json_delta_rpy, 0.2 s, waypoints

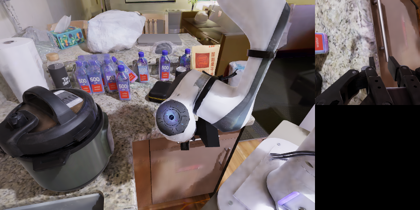R 350 69 34, 30 -57 -76, -61 50 -62, 27. Camera 68 444 522, 61 -50 -62, -63 -78 0

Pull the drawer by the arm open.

{"arm": {"position": {"x": 1.7, "y": -0.2, "z": -20.1}, "rotation": {"roll": -2.8, "pitch": -0.4, "yaw": 3.6}}}
